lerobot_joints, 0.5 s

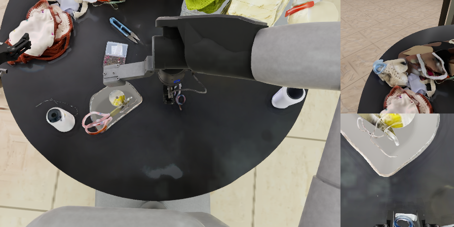R joints 106 15 -129 -97 75 51 24, 363 -45 44, -1 -2 -100, 100 -2 -1, 30. L joints 19 49 -13 -126 -59 47 13, 457 318 154, 82 -12 -56, -15 -99 -1, 70. Camera 141 -15 841, 20 -4 -98, 0 -100 4
{"right_j1.pos": 106.2, "right_j2.pos": 14.8, "right_j3.pos": -129.3, "right_j4.pos": -96.6, "right_j5.pos": 75.4, "right_j6.pos": 51.1, "right_j7.pos": 24.0, "right_grip.pos": 43, "left_j1.pos": 19.0, "left_j2.pos": 48.6, "left_j3.pos": -12.6, "left_j4.pos": -125.6, "left_j5.pos": -58.7, "left_j6.pos": 46.5, "left_j7.pos": 13.2, "left_grip.pos": 100}

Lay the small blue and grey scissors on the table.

{"right_j1.pos": 103.6, "right_j2.pos": 13.7, "right_j3.pos": -130.4, "right_j4.pos": -94.9, "right_j5.pos": 74.3, "right_j6.pos": 50.0, "right_j7.pos": 23.2, "right_grip.pos": 0, "left_j1.pos": 19.0, "left_j2.pos": 48.6, "left_j3.pos": -12.6, "left_j4.pos": -125.6, "left_j5.pos": -58.7, "left_j6.pos": 46.5, "left_j7.pos": 13.2, "left_grip.pos": 100}
